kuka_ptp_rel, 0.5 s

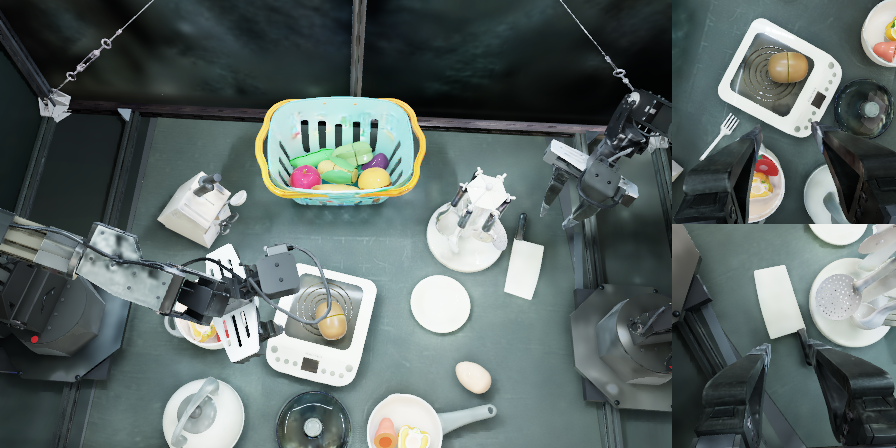R joints -79 -2 37 -153 -80 25, 195 -339 90, -46 38 -80, 47 87 14, 32. L joints -10 -13 34 21 47 -43, -11 113 160, 16 -46 -88, -94 -34 0, 45. Camera -258 11 1020, 41 2 -91, 5 -100 0

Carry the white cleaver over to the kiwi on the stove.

R: PTP_REL {A1 5.38, A2 7.76, A3 -5.82, A4 -3.92, A5 -0.72, A6 0.52}
R: GRIP(30.6)
L: PTP_REL {A1 -0.01, A2 -0.06, A3 -0.12, A4 -0.05, A5 0.17, A6 0.07}
L: GRIP(44.8)
